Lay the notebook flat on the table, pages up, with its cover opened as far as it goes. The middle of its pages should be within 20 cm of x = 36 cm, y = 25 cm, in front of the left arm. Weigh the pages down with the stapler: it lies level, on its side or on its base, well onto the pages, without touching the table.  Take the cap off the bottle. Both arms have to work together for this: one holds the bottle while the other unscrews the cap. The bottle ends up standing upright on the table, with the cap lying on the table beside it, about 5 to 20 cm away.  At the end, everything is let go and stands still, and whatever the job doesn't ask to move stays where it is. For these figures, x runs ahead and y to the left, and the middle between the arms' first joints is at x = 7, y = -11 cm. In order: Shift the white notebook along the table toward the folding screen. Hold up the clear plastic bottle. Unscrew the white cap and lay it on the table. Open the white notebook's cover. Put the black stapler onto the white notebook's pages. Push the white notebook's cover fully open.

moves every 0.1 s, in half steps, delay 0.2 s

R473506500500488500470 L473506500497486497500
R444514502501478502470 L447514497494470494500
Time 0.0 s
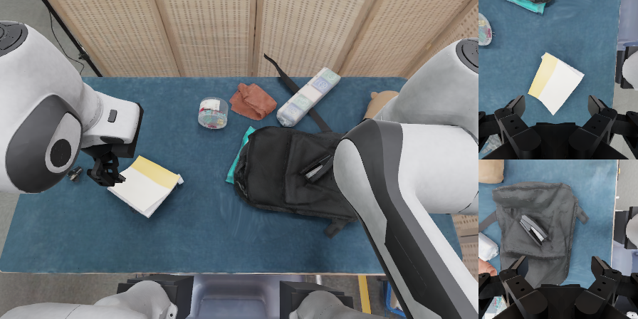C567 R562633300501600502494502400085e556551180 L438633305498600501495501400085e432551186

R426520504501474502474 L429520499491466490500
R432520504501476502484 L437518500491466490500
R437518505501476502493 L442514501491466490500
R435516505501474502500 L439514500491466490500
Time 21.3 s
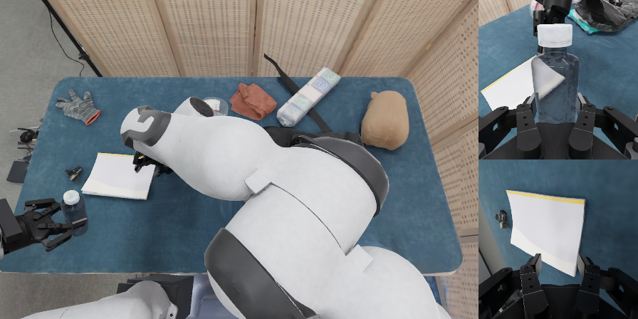C567 R425692320438575477578562491050e517570263 L394671284556568547565500424049e422551188

R486426475482524481500
R484430474483526480500
R486434473483524480500
R489434476482524481500
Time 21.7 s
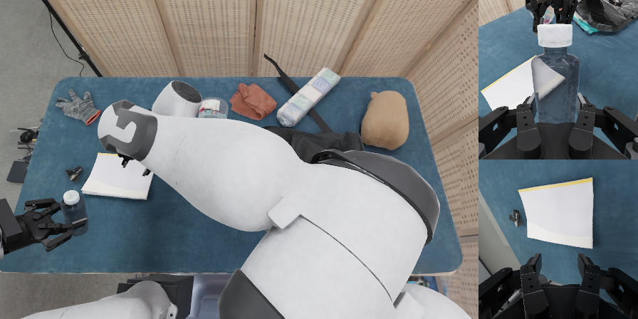C567 R423675315442579478581552472050e521561254 L394671284556568547565500424049e422551188

R487432479482526481500
R485430477482526481500
R482430474482526481500
R482434476481526479500
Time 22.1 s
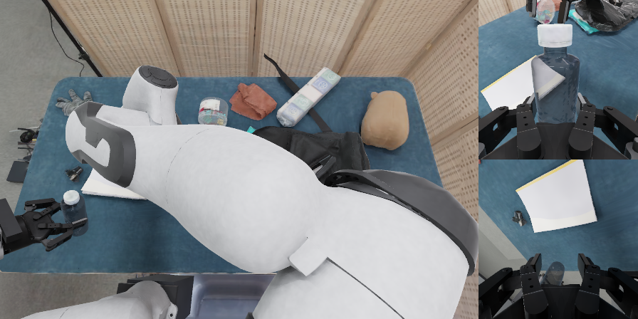C567 R419661310448583477579536451050e523557247 L394671284556568547565500424049e422551188

R485436479483526480500
R482440474483524480500
R479444471482526481500
R474464468483524480500
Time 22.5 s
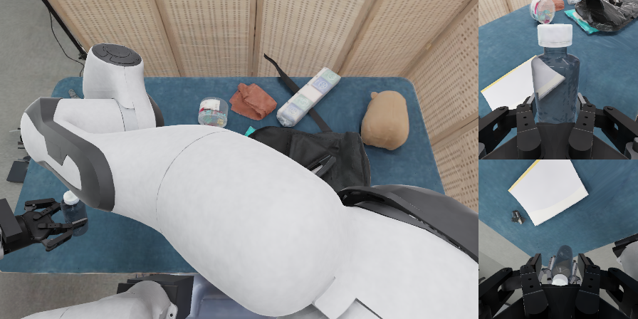C567 R415647305455586475571517432050e524554243 L394671284556568547565500424049e422551188

R475480472487520485500
R478494475490516488500
R484498482493512490500
R488498487495508491500
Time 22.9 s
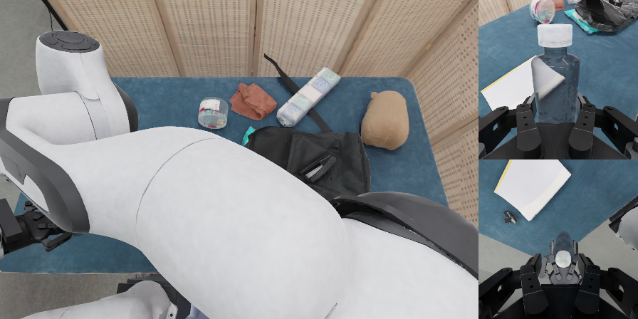C567 R409640298460587472560501420050e523555242 L394671284556568547565500424049e422551188

R488502487496506495500
R491504490496506495500
R493502490496506495500
R491500490497504497500
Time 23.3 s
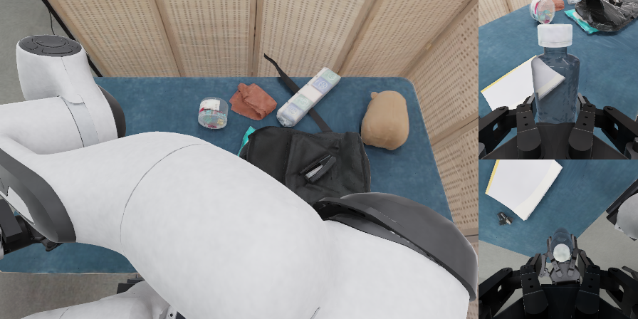C567 R406640295463588470555495417050e521556242 L394671284556568547565500424049e422551188

R491502490497504497500
R493502492499504496500
R497500497
hold
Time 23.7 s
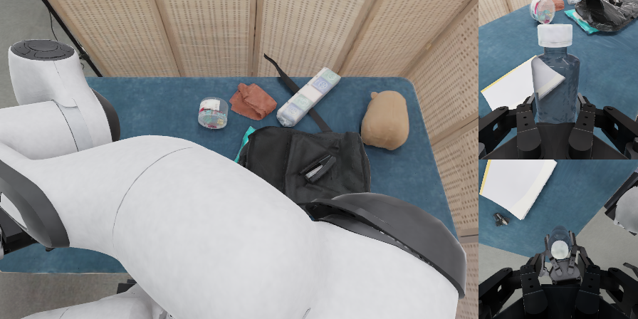C567 R404640293463588469552492415050e520556242 L394671284556568547565500424049e422551188

hold
hold
hold
hold
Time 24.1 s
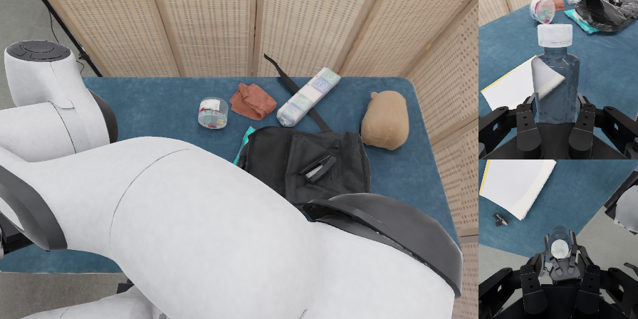C567 R404640293464588470552492415050e520556242 L394671284556568547565500424049e422551188

R493520492
R483542486
R479552486
R480542489
R489520493
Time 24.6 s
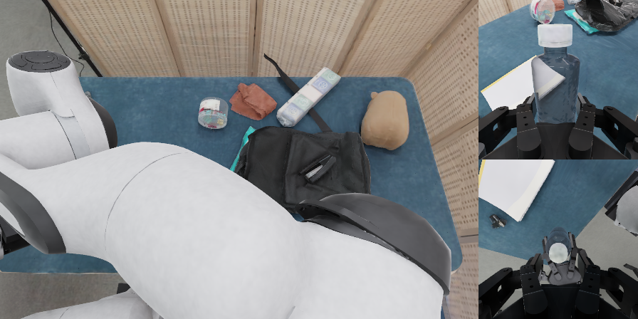C567 R402645291465589470552491415050e518557242 L394671284556568547565500424049e422551188

R492514494
R494512495498502501460
R496508499498502501460
R498502501501500502460
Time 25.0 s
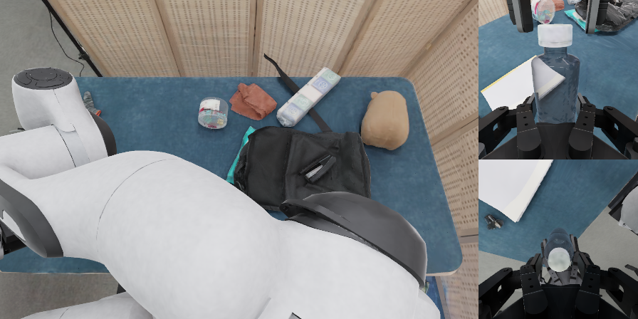C567 R400650289465589470551491415048e516559242 L394671284556568547565500424049e422551188

R498500501501500502463
R500500500500500500470
R500500500500500500470
R499500498500500500470
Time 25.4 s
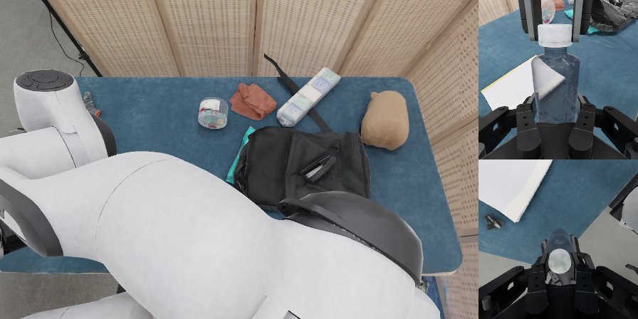C567 R400651289465588470551491415029e516559243 L394671284556568547565500424049e422551189

R500500500
R500500500517458516490
R500500500534416529490
R500500500538402535490
R500498500537406533490
R500498500523442520490
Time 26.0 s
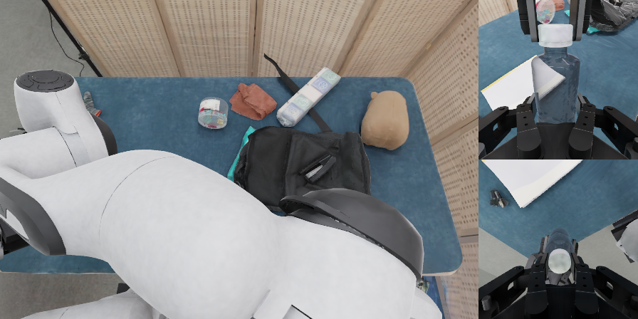C567 R400651289464588470580512441029e516559243 L394671284556568547565500424049e422551189

R500498500525440520490
R500498500536414529490
R502498501537404533490
R502498501537406533490
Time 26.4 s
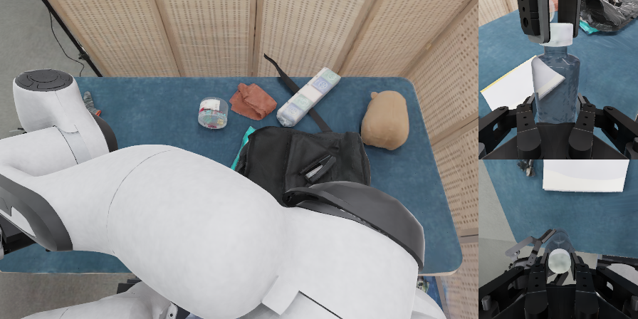C567 R400650289464589470593536498029e517559245 L394671284556568547565500424049e422551189

R502502499523444520490
R502502499523442520490
R502502499536414529490
R505494503522444518490
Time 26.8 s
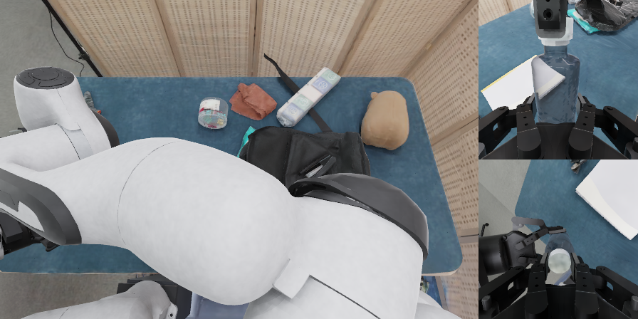C567 R400650290464588470568547556029e519559247 L394672284555569547565500424049e422551189

R508486506506486505490
R517460514
R527440521
R520456517
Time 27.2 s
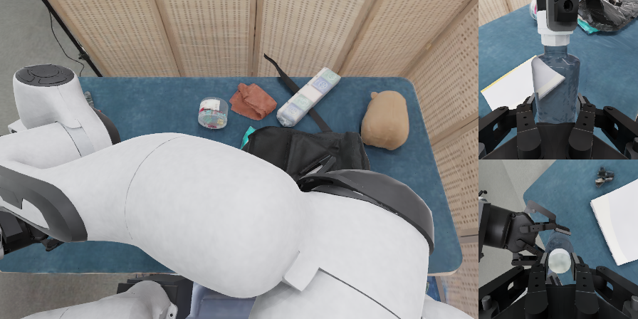C567 R401647290464588470543544579029e521558248 L394671284556568547565500424049e422551189

R508488506
R497512497
R496506501
R501498504
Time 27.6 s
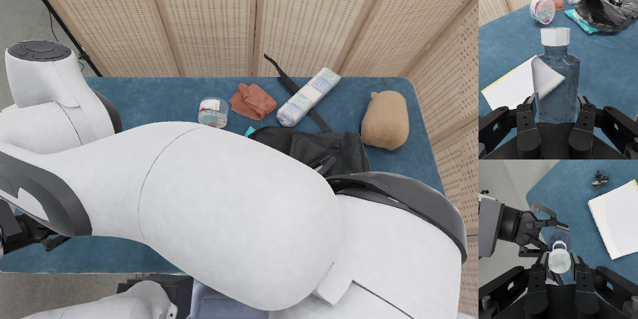C567 R404641292464588469542545579029e523556247 L394671284556568547565500424049e422551189

hold
hold
hold
hold
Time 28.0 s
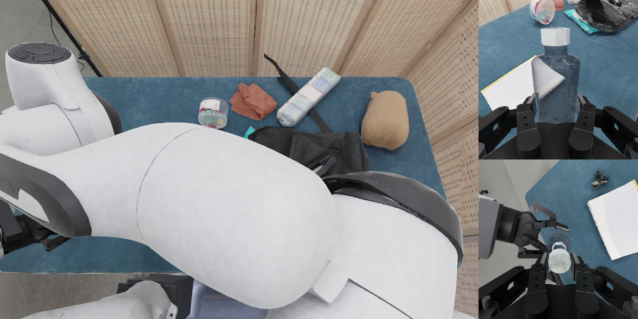C567 R404641292464588470542544579029e524556246 L394671284556568547565500424049e422551189

R524510510500508494490
R550518520503516489490
R566522524506520486490
R561520521507520488490
R556522519507518488490
R557524522507518488490
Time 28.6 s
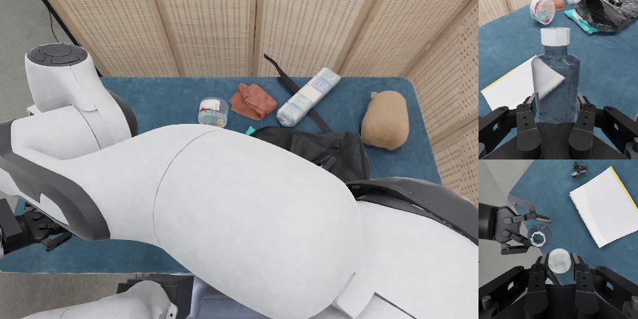C567 R414644297468592476555539574029e527554244 L394671284556568547565500424049e422551188

R557524522506520486490
R554526519506520486490
R551534518507518488490
R549540518507518488490 Le502494512
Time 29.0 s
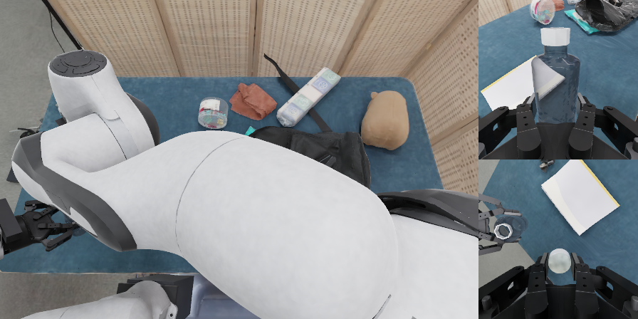C567 R426649301475595483569530567029e530551242 L394671284556568547565500424049e422551189

R543546516505520488490 Le502494512
R536550514505518488490
R529558512505516490490
R524562510507516489490
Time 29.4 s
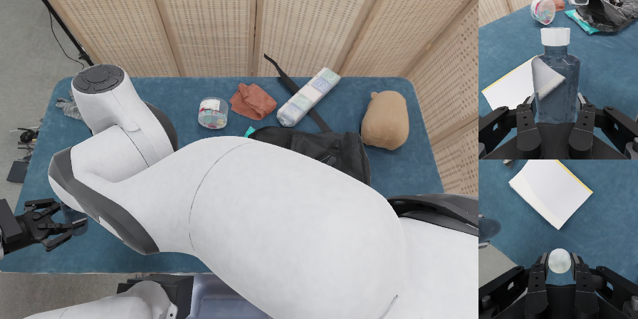C567 R436658305482598489580520557029e532551241 L394671284555568547565500424049e422550189

R515564508505514490490
R510564505505514490490
R506564506503512491490 L524512497507498489490
R506566505504512493490 L550522493517496480490
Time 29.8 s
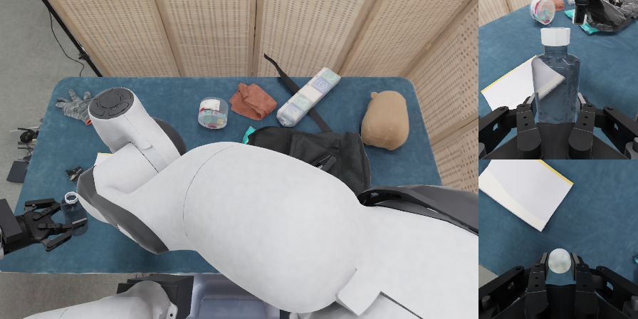C567 R441671306489599494587512548029e529553244 L394671284556568547565500424049e422550189

R503564503504512493490 L565532487522496477490
R504566505506512492490 L561530488520496477490
R506566505504510493490 L557526489520504475490e440492556
R504564505504510493490 L557528489520514475490e415492586
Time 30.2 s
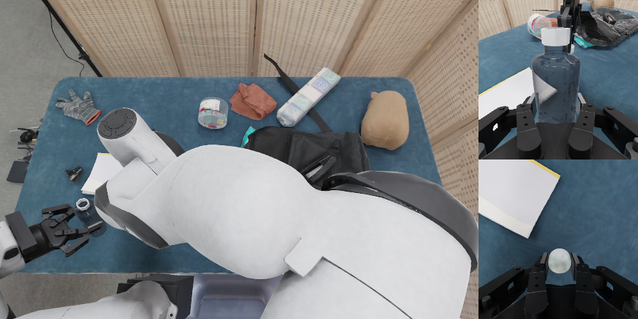C567 R442684307495600497591505540029e523557248 L404675282563554556566500425049e417551191

R502536506503506495490 L528520496510510486490
R497532503 L521518500509510487490
R496532501500502500490 L529514493514512483490
R501544502 L536522489514516483490
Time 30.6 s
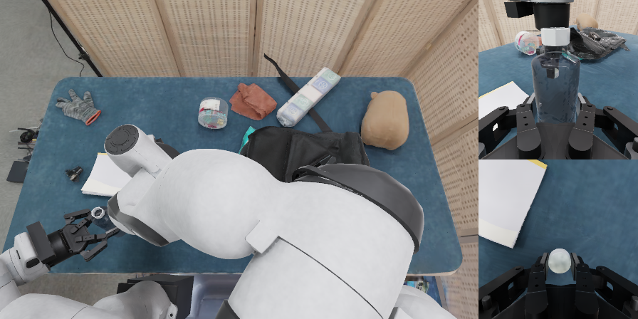C567 R443695307500600500594500535029e518562251 L413680281573539556561499421049e405551201

R497528505 L516514497508508491490
R497514503 L501516498503502497490
R499514502 L506518492
R500524500 L510522499501504496490
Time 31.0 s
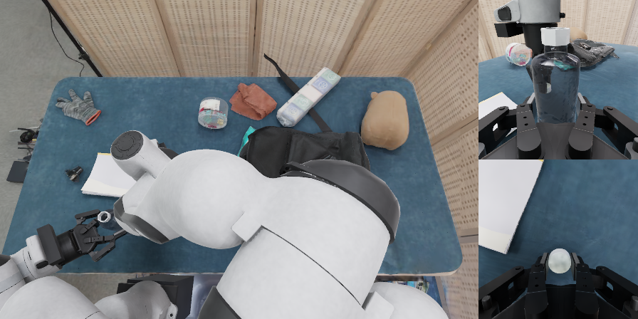C567 R443702308500600499594500534029e515565253 L418683280580529553555500417049e392558197

R499522502 L506518500
R497514503 L504516499e474520497
R499512502 L505514496501502498490
R499516502 L508516498
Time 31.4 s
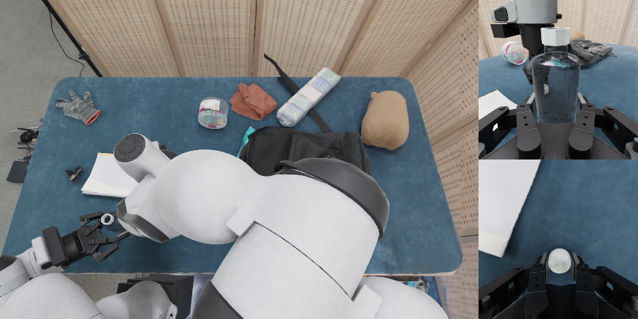C567 R444705307500600499594500534029e514567254 L419686279581527552554500416049e387563196

R499516502 L504516501
R499508502 L502508499
L504502499
L504502499
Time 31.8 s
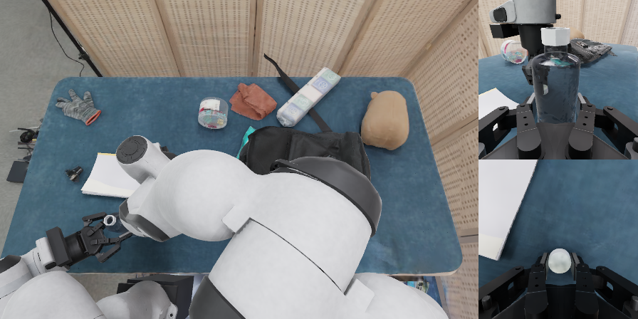C567 R444708307500600499594500534029e513568255 L419689279582526552553500415049e384565195

L504502499
L504502499
L503502497
L503502497
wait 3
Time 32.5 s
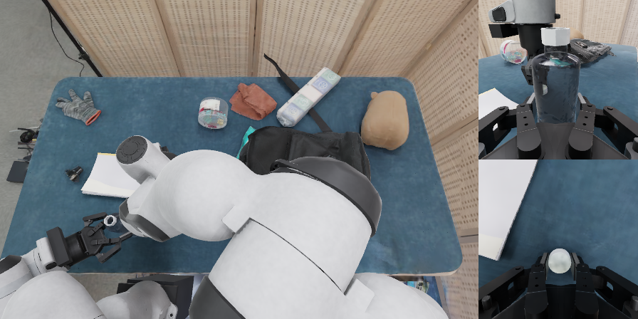C567 R444708307500600499594500534029e513568255 L420689279582526551553500415049e383566195

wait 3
R499502502502502499514 L502500499500500500536
R499502502502502499513 L502500499500500500536
R499502502500500500513 L502500499500500500536
R500500500500500500507 L499498502502500499529
R499466498 L497498503502500499521
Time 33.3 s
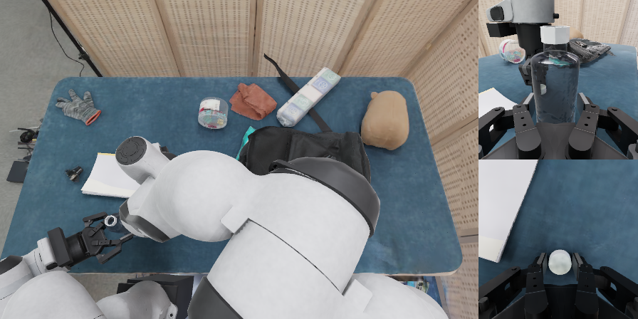C567 R443708308500600500594500534039e513568255 L420689279582526551553499415060e383566195

R499436496 L499498502502500499512
R515420495498504499530 L484492490
R529430498498508499530 L466486479
R527458500498506501526 L464486478
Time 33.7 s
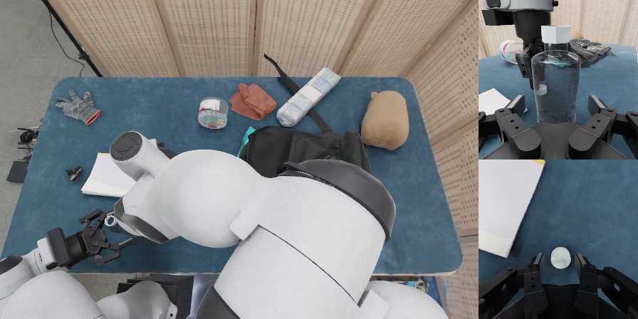C567 R443700308500600500594500533044e515565253 L420689279582526551553500415085e383566195

R534462502498510501517 L473488479
R544458501496516501508 L479490486
R558450505496518501500 L471490480
R540464502498512501500 L476490484
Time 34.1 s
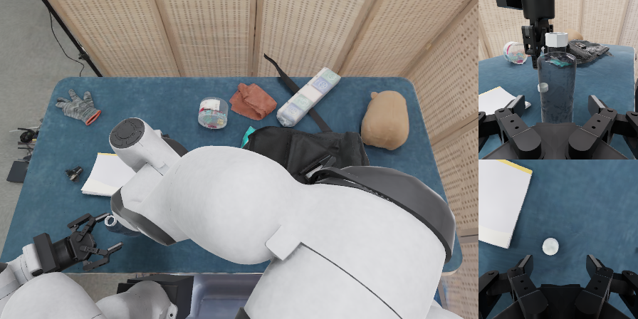C567 R449690309500600499596500526072e522558249 L413687275582526551553500415085e386563195

R535470498498512501500 L479492492494500500500
R540464500498514501500 L474490497489498499500
R558448505498516501500 L463486496488498502500
R543460504498512501500 L476488497494498500500
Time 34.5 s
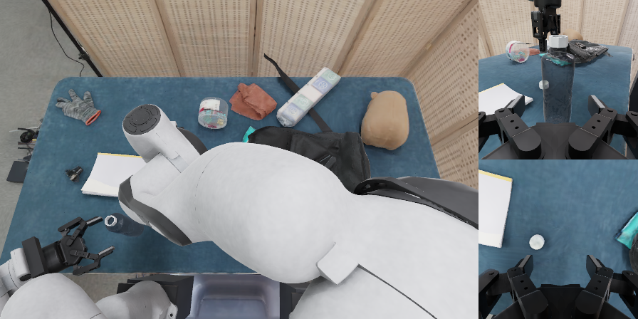C567 R458682310499600498599501516072e529553245 L408685273582527551554498416085e388562195

R537470499496512501500 L481490508487496500500
R542470500496516501500 L477492520479492498500
R554458507498516501500 L472490523475494501500
R557458503498516501500 L471488528471494502500
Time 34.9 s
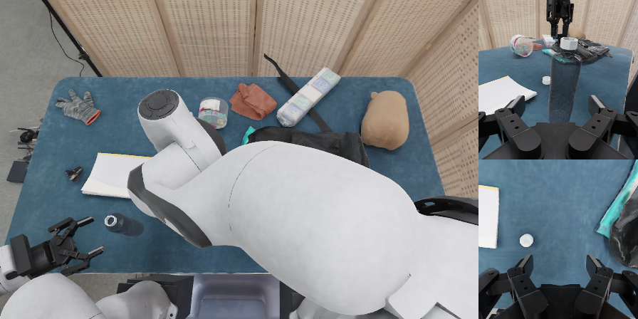C567 R467674312498600496600502505072e537549240 L403684273580531551556490418085e391558199

R555472502496518501500 L468488531466492500500
R564478506496520501500 L462488532465492500500
R569478508496520501500 L462488534466492500500
R566486505498520501500 L464490534466490500500
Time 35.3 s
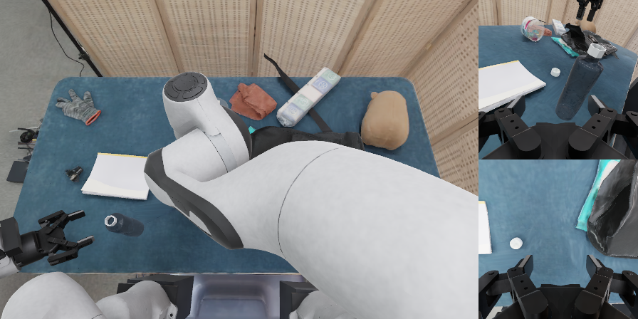C567 R479666314497600495600503492072e544546235 L396682278578543546560472425085e396553209

R566494505498520501500 L464492532465490500500
R568500504496520501500 L465494536465492500500
R569500506496522501500 L464496534465492500500
R567498507496522501500 L466502531465492500500
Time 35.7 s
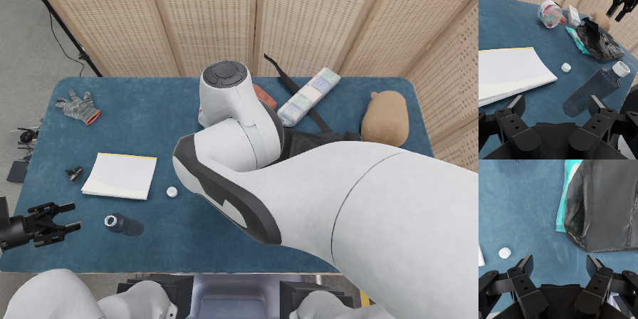C567 R493664316496600494597503477072e550544230 L388680285575554539565454440085e399550217

R567498507498520501500 L466506533465492500500
R566498505498520501500 L467512537464492498500
R568500504496520501500 L465514538465490500500e450528501
R569500506496520501500 L465522538465490500500
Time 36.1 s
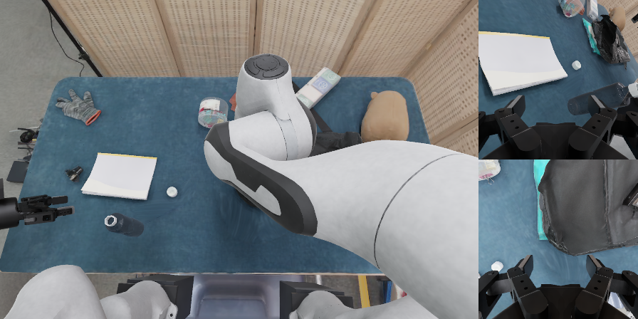C567 R507664318494600493592503462072e554543228 L381681292572563528568440458085e395552220

R569500508497520503500 L467526537465492500500
R567500507499520502500 L471532542464494498500
R566502505498520501500 L470534545464492498500
R564506506498520501500 L469534541464492498500
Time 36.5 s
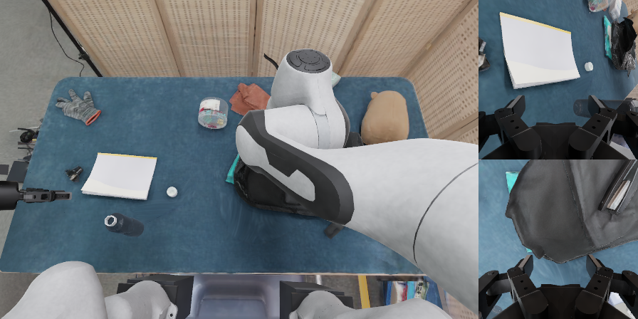C567 R522664320492599492585503448072e558543226 L375685300571569516571432481085e385558223

R565510507496518501500 L468534539465492500500
R567514507496518501500 L480518525481496499500
R563518508496520501500 L492504509
R561526509498520501500 L500496492
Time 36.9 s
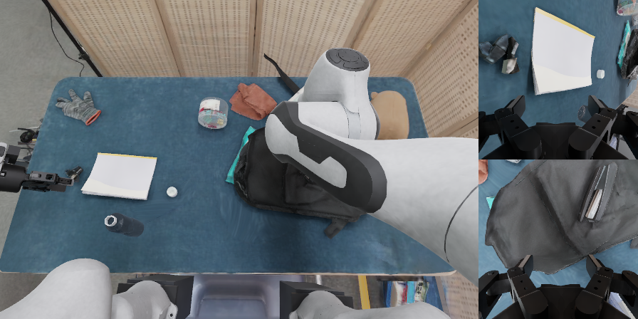C567 R536665322490599491577502436072e560543226 L369692308571571503571429502085e375567231

R559530509498518501500 L501496496
R557536508498518501500 L504494505
R553538509499518502500 L501496504
R547538509499514502500
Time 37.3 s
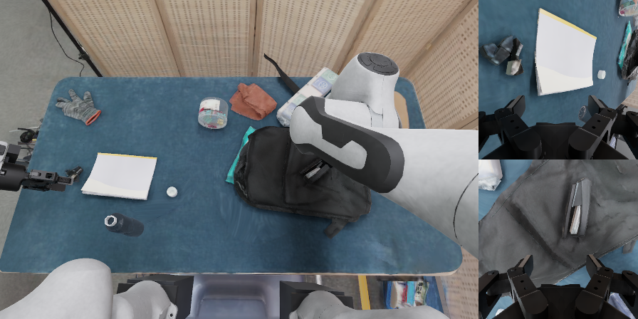C567 R550670324488599491566501425072e560544230 L369692308571570503570429503085e374568232

R540534507498512501500
R530526508498510501500
R514514504
R511512503499504502500
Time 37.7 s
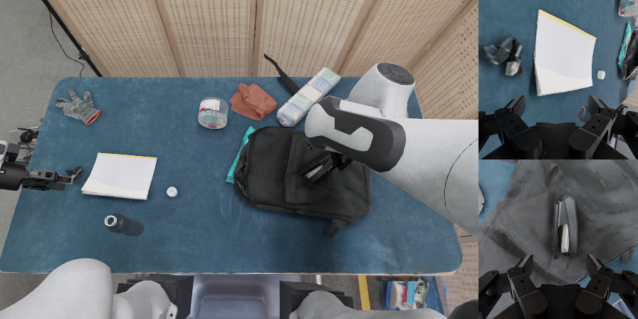C567 R559678325487599491558500419072e560545236 L369692308571571503570429503085e375568232

R513512502500506500500
R518514503
R513512502500504500500
R511510501
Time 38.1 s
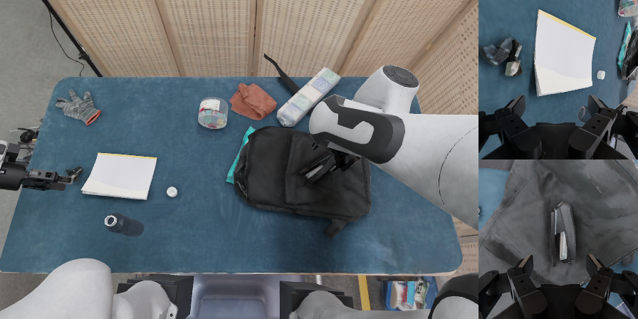C567 R563680326486599491555500416072e560545239 L369692308571570503570429503085e375568232

R511510503499504502500
R511510503498504501500
R509510503
R504504501
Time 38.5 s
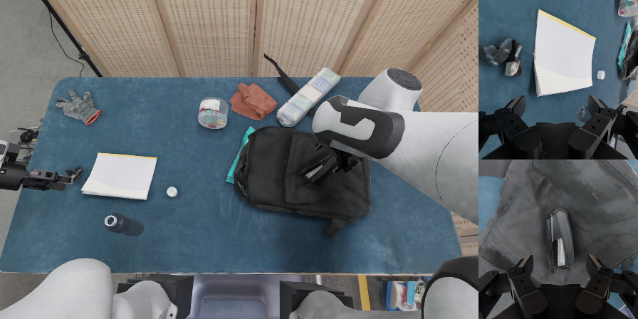C567 R565682326485599491553500415072e559546241 L369692308571570503570429503085e375568232

hold
hold
hold
hold
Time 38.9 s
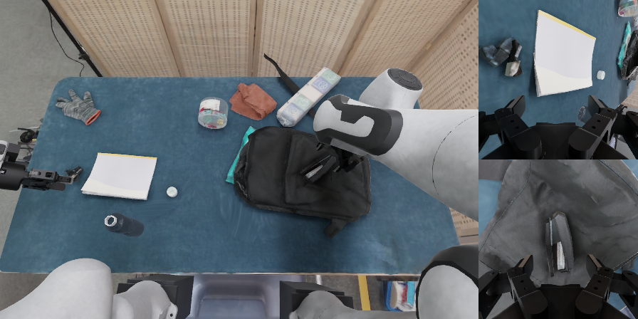C567 R566683327486599490552499415072e559547243 L369692308571570503570429503085e375568232

R492522494493502512500 L516514497
R486544490487502525500 L530526495
R489558493486500523500 L538534495
R490554501492500515500 L534530496
R485538498496500507500 L527518498
R491534498 L527510500
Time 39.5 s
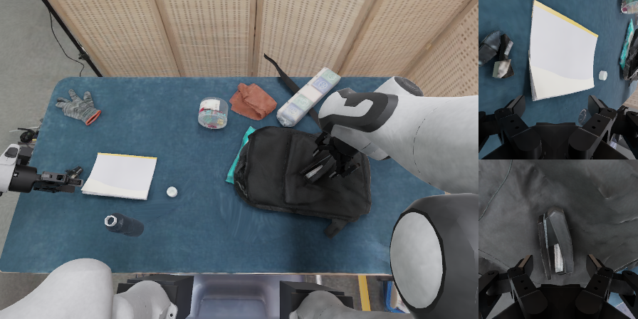C567 R564692324473595483552499414072e558550252 L374697307571570503570429503085e374568232

R500526500 L521504502
R496522501 L516500499
R496512501502500499460 L511492497
R498506501502500499460 L510484497
